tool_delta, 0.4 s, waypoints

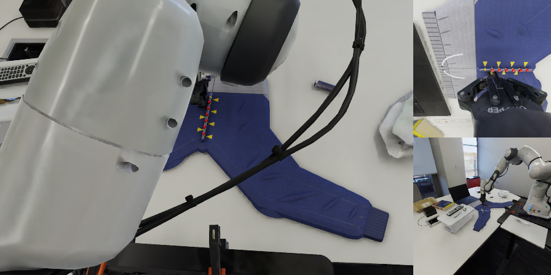R -117 819 613, -6 100 1, -15 0 -99, 12. Camera 850, -11 85 52, 99 13 0

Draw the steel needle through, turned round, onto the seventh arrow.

R498500475500503501501
